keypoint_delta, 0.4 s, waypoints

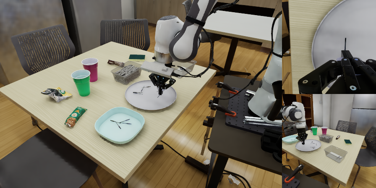R 93 528 766, -2 100 0, -87 -2 49, 3. Camera 583, 0 58 82, 100 1 0

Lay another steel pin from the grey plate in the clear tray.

R508495498501499504509500499
